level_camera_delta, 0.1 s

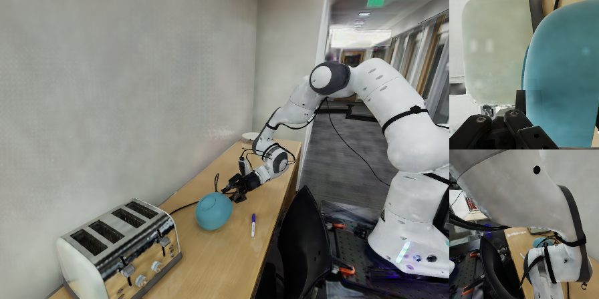R 2 519 825, -84 24 -48, 20 97 13, 55. Camera 621, 0 34 94, 100 0 0

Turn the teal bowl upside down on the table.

R503528499507499486526
